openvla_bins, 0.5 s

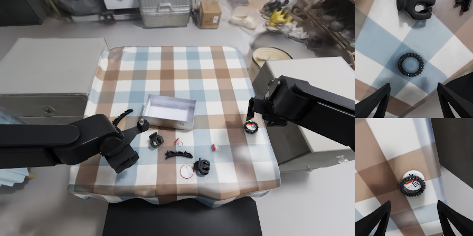R 282 10 550, -1 49 87, 95 28 -15, 69. L -164 116 488, 1 50 87, 64 66 -39, 69. Base. Camera 545, 0 -49 -87

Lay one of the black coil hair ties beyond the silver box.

130 135 134 125 131 127 179 125 125 134 131 126 126 181 128 128 128
